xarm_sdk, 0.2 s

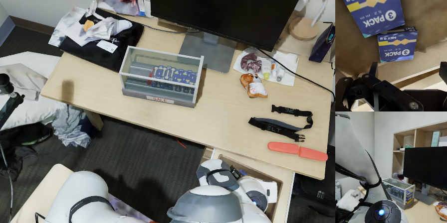R 382 -385 11, 41 -1 -91, 38 91 16, 88. Camera 49 -212 1122, 39 17 -90, 40 -92 0
arm.set_servo_cartesian([382.3, -385.4, 11.0, 170.0, 22.3, 153.7])
arm.set_gripper_position(850)

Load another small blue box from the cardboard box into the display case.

arm.set_servo_cartesian([387.7, -397.0, -0.6, 171.0, 24.1, 154.9])
